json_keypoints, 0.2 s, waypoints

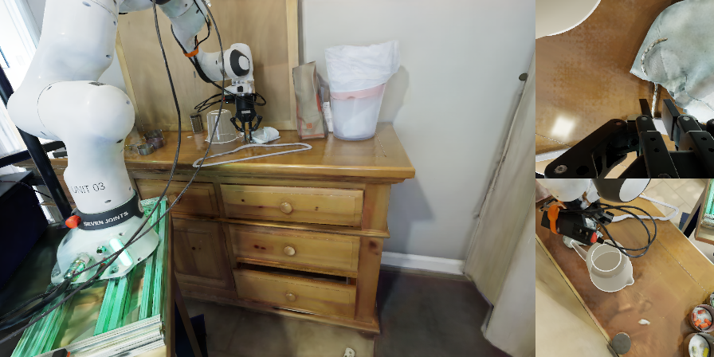R 423 423 26, -8 -21 -98, 99 -12 -6, 17. Camera 202 -590 352, 24 86 -45, 94 -32 -9
{"arm": {"points": [432.8, 448.2, 142.9, 404.4, 425.7, 27.0, 441.4, 421.2, 24.8]}}

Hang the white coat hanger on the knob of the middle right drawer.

{"arm": {"points": [428.0, 445.4, 132.9, 401.9, 425.1, 16.0, 438.7, 420.7, 14.4]}}
